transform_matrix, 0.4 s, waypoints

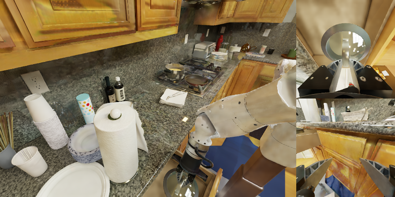R 265 -198 -91, 81 48 -33, 51 -86 1, 78. L 312 410 -20, 4 41 -91, -100 7 -1, 14. Camera 290 682 580, 48 -67 -57, -81 -58 0
right matrix: 0.279 0.510 0.814 0.265 0.171 -0.860 0.480 -0.198 0.945 0.005 -0.327 -0.091; gripper: 0.078
left matrix: -0.064 -0.997 0.037 0.312 -0.909 0.074 0.411 0.410 -0.413 -0.007 -0.911 -0.020; gripper: 0.014

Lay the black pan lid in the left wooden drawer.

right matrix: 0.278 0.510 0.814 0.265 0.171 -0.860 0.480 -0.198 0.945 0.005 -0.326 -0.091
left matrix: -0.067 -0.997 0.029 0.309 -0.910 0.073 0.408 0.408 -0.409 0.001 -0.912 -0.099; gripper: 0.000
